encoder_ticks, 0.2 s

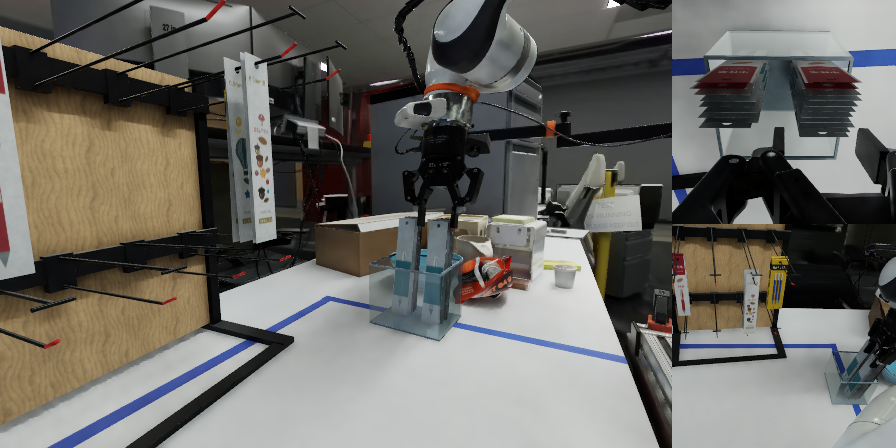R joints 40 -23 -75 -146 -17 133 -107, 367 -203 183, 1 20 -98, -100 6 0, 53. Camera 191 398 267, 54 -83 -13, -84 -54 -2
2502,1782,1196,387,1859,3566,829,53

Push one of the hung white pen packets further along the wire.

2503,1782,1195,388,1859,3566,829,53
